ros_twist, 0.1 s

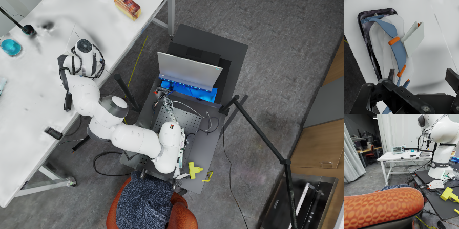R 728 -350 185, 51 -11 -85, 76 -41 51, 88. Camera -43 61 1273, 9 -23 -97, -94 -34 0

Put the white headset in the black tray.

twist: {linear: {x: 0.002, y: -0.004, z: -0.011}, angular: {x: 0.00, y: 0.00, z: 0.00}}
gripper: {position: 0.088}
